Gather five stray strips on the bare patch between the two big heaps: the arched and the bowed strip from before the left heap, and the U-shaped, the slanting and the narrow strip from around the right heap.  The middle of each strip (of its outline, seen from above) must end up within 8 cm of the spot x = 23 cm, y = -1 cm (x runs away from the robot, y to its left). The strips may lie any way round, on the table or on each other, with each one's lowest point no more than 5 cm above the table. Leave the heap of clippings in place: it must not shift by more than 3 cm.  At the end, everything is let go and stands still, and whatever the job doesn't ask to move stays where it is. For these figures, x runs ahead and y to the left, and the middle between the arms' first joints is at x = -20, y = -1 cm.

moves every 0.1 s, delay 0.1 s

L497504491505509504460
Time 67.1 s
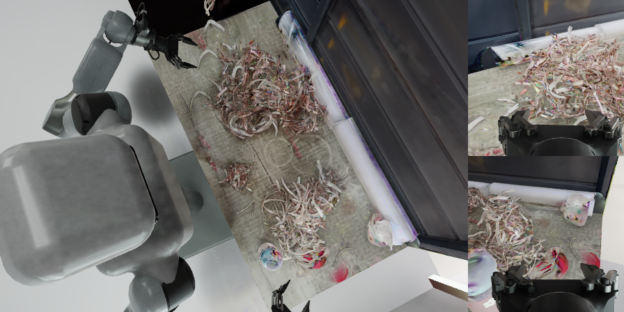C581 R553764175559558557569500428090e424743161 L466763381581559497499496400090e360736310

L494508483509518508460
L493511478511523511460e471462530
L492512477512523511460e470456532
L490513475512524512472
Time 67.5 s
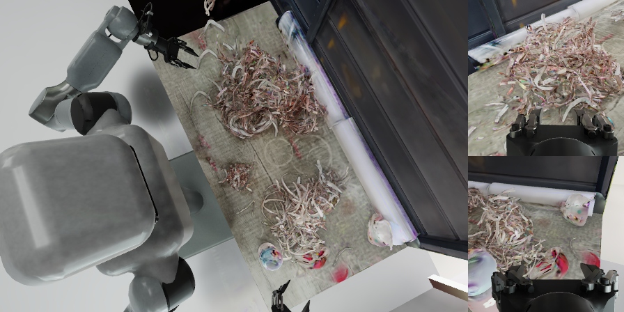C581 R553764175559558557569500428090e424743161 L464766375572568487475508404042e354728318

L491512475511524512485
L492511476512524511500e487461532
L492511475512524511500e488456533
L490513474511524512500
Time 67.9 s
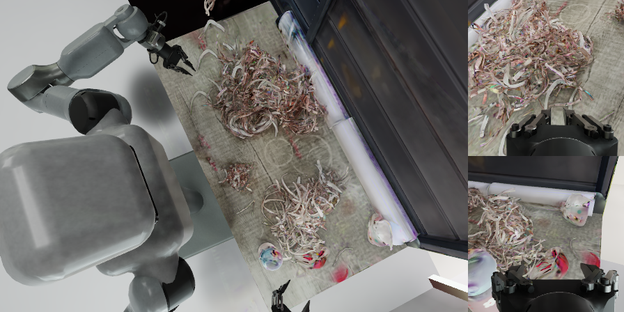C581 R553764175559558557569500428090e424743161 L460771367554582479443517420021e348713330

L492512476511524511500
L492514477512525511500
L493515477512525511500e508463537
L493517478511524511500e514461542
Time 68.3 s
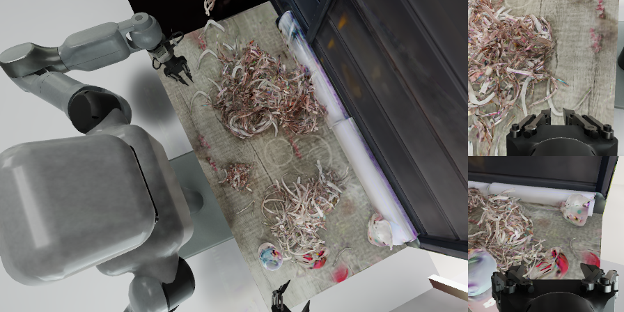C581 R553764175559558557569500428090e424743161 L456776359532592480417518447021e349701343

L492520480511525511500
L493522483511524511500
L495523486511524511500
L496524490511524512500
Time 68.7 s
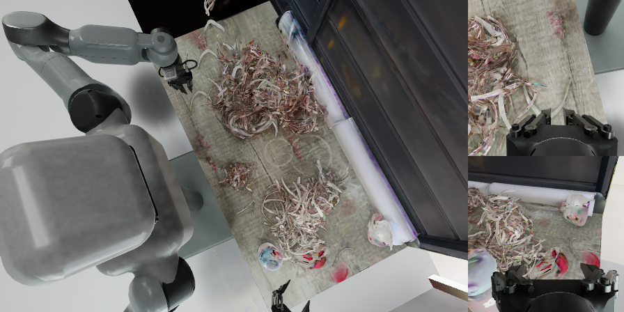C581 R553764175559558557569500428090e424743161 L454784353512599489402510481021e359688360

L496525493511524512500
L497526496506514507500
L496526498501504503500
L495516501
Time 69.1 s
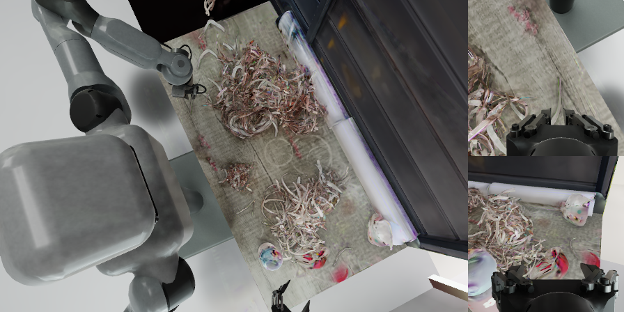C581 R553764175559558557569500428090e424743161 L454794351499600500400499507021e379678376

L497506502
hold
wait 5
L500501498
L499503497
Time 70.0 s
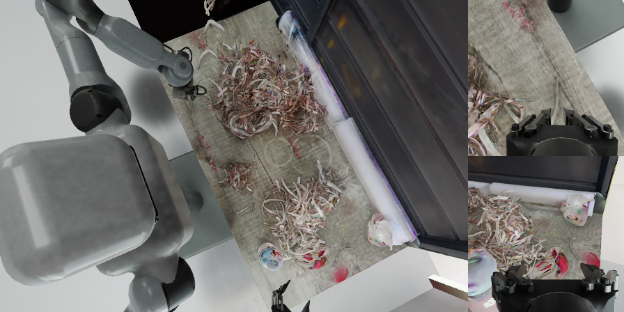C581 R553764175559558557569500428090e424743161 L453797351498600500400498506021e383676378

L499504496
L499504495
L499503496
L499503496
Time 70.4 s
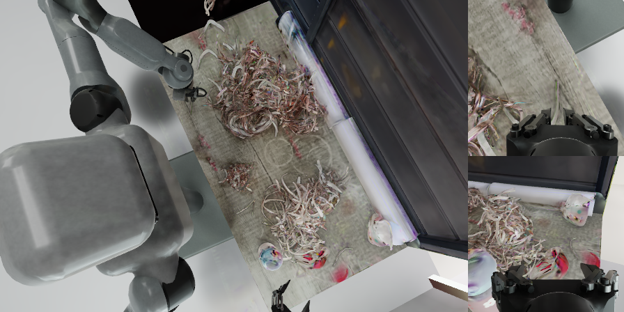C581 R553764175559558557569500428090e424743161 L453798350498600500400498506021e385675379

L499504496500499500500
L499504495
L498503495
L499504497
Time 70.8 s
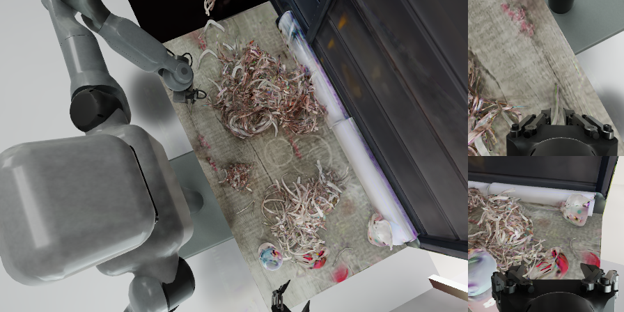C581 R553764175559558557569500428090e424743161 L452800349498600500400498505021e388674381

L500505498
L500505500
L499505501
L499505500
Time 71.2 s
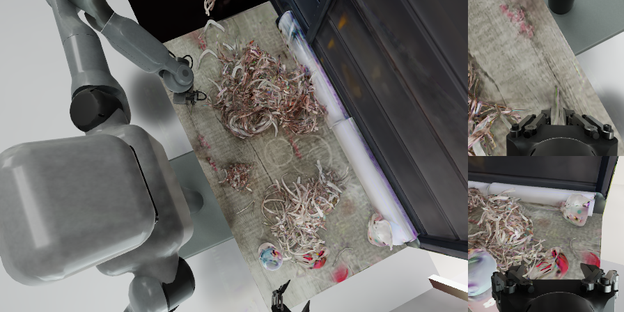C581 R553764175559558557569500428090e424743161 L453801348498600500400498506021e391673382

L499505500
L500503500
L500503500
L500503500
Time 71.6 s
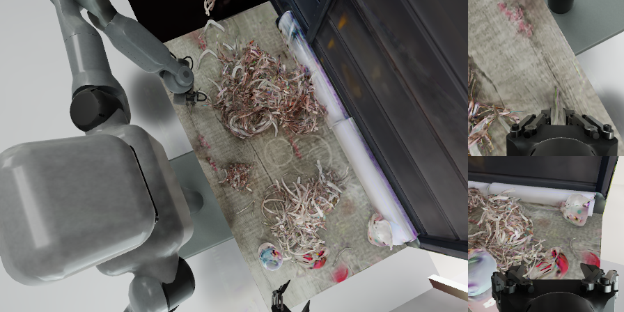C581 R553764175559558557569500428090e424743161 L452803348498600500400498506021e394672382

L499503501
L499503500
L500504500
L500504500
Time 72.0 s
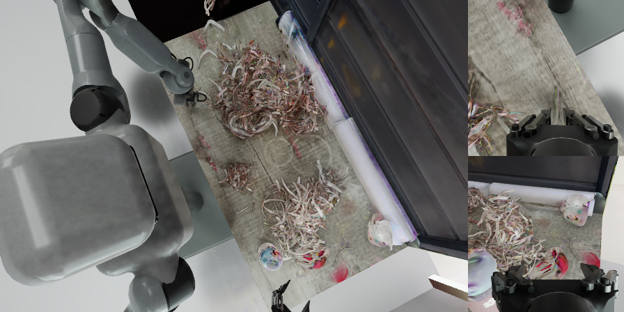C581 R553764175559558557569500428090e424743161 L452804348498600500400498505021e395672383

L500503501
L500503500
L500503500
L500503500
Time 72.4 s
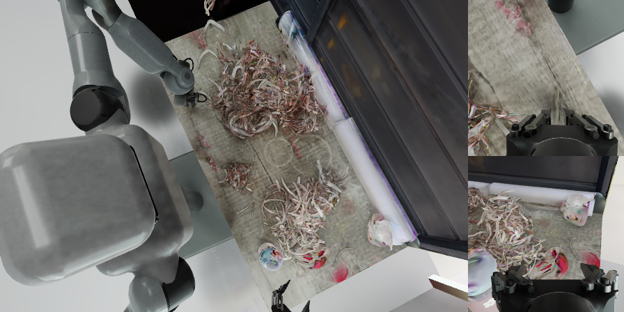C581 R553764175559558557569500428090e424743161 L452806348498600500400498505021e397672383

L500503501
L500503501
L500503500
L500500500
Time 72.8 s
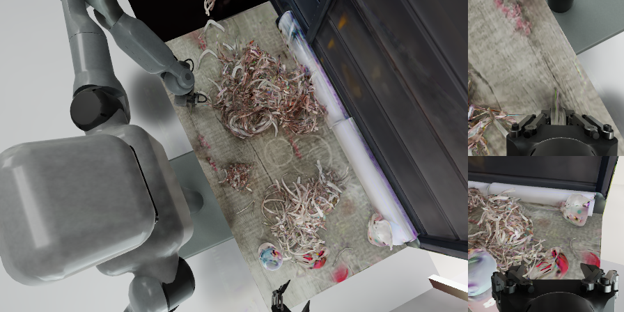C581 R553764175559558557569500428090e424743161 L452807348498600500400498505021e399672384

hold
L500499500
hold
L500500500500500500480
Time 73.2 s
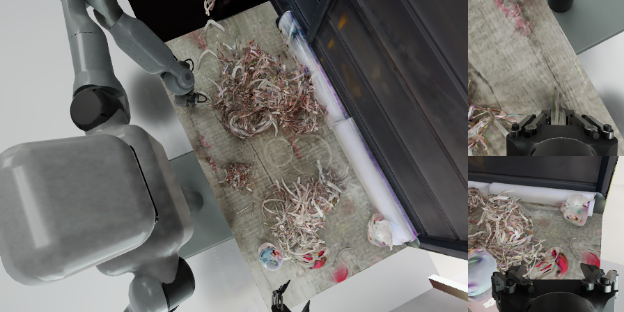C581 R553764175559558557569500428090e424743161 L452807348498600500400498505021e399672384

L500501500500500500480
L500501499500500500488
L500501500500500500494
L499500502500500500494
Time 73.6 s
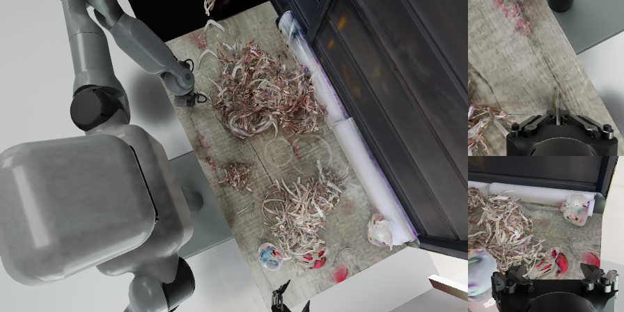C581 R553764175559558557569500428090e424743161 L452807348498600500400498505007e399672384

L498499505500500500494
L494499512503500504494
L493498515505500506494
L495498514505500505494
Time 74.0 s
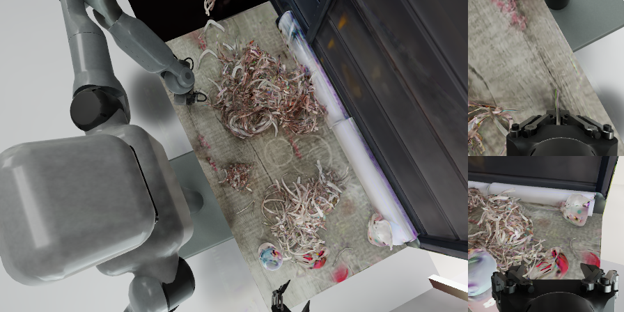C581 R553764175559558557569500428090e424743161 L450806351495600502400495505007e399671384

L496499512505500505494
L496499511505500505495
L497499509504500504495
L497499506502500503495
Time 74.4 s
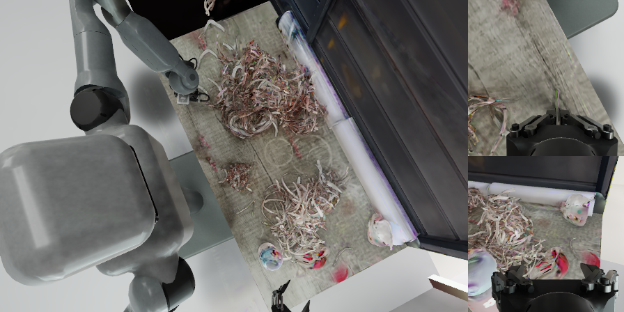C581 R553764175559558557569500428090e424743161 L448806355488599509401488505007e405670385

L498499506502500502495
L499499506503500502495
L499499506503500503495
L498499505502500503495
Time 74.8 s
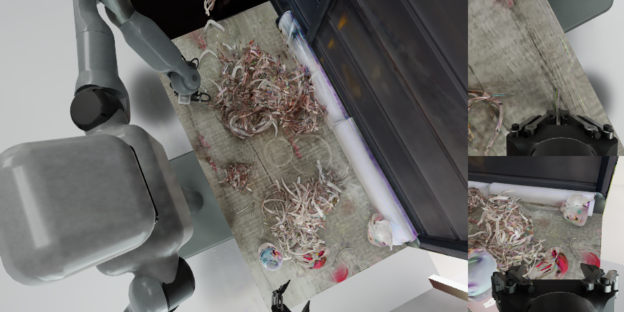C581 R553764175559558557569500428090e424743161 L447805357484598512401484504007e408670385

L499500504e499503500
Le497504500
hold
hold
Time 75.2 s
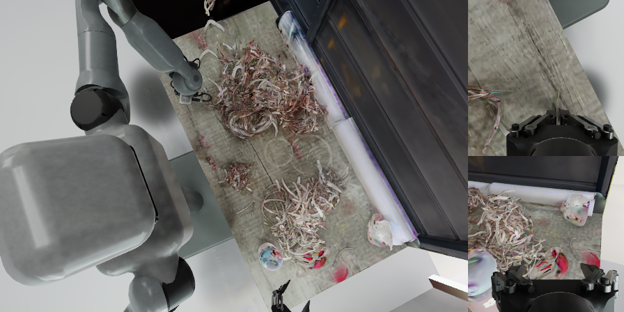C581 R553764175559558557569500428090e424743161 L447805359483598514402482504007e409670385

hold
L497499506
L494499513
L491499519
L490499522
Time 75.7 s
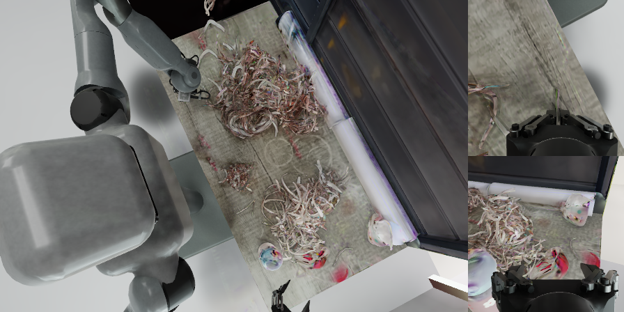C581 R553764175559558557569500428090e424743161 L445805362483598513402482505007e404671385

L490494520
L491489518
L497477509
L501468502499501499495
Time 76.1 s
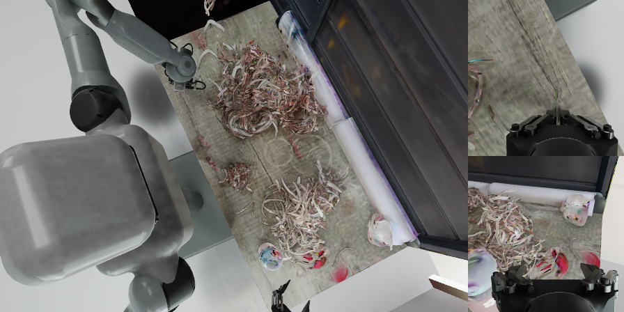C581 R553764175559558557569500428090e424743161 L441802370481597514402481504007e389674381

L514461485498505497495
L521459472498507497495
L529471457498508497495
L532485449498508497495
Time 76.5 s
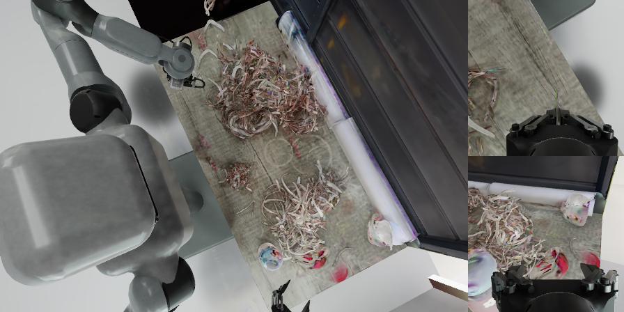C581 R553764175559558557569500428090e424743161 L445788363484598513402483510007e381678377

L530494446498510498495
L527498445497510499495
L527500446497509499495
L529500446498509499495
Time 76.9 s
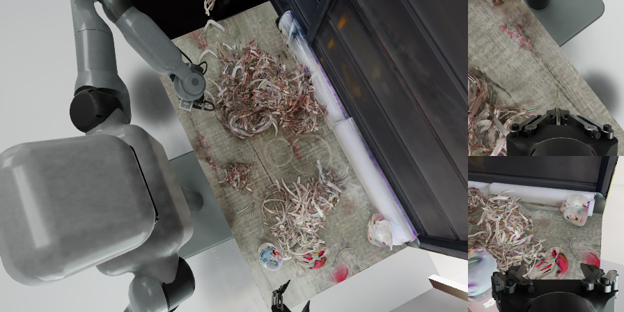C581 R553764175559558557569500428090e424743161 L458785341488599511403486522007e412666385

L533500448498509499495
L538501450497509498495e571514488
L545502457497508498495e561516485
L549501461498507498495
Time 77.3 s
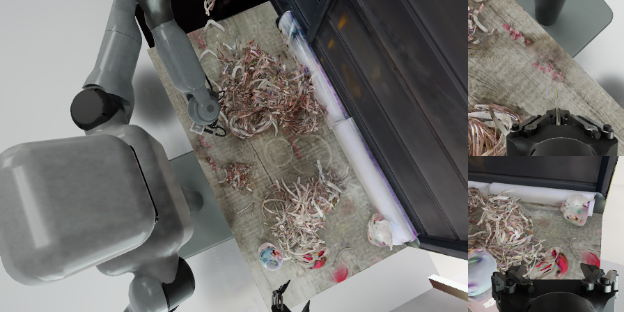C581 R553764175559558557569500428090e424743161 L472785321491599508407489534007e443666382

L555501468498507498495
L557502473498507498495
L559502478498507498495
L559502478498507498495
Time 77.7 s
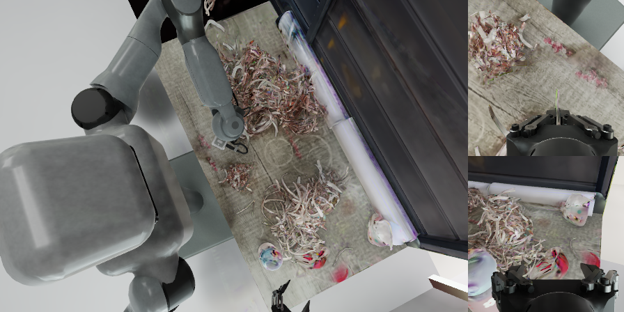C581 R553764175559558557569500428090e424743161 L493786307494600506411492544007e464670373

L560503479498506498495
L560505479498506498495
L555516482498506498495
L550527484498506498495
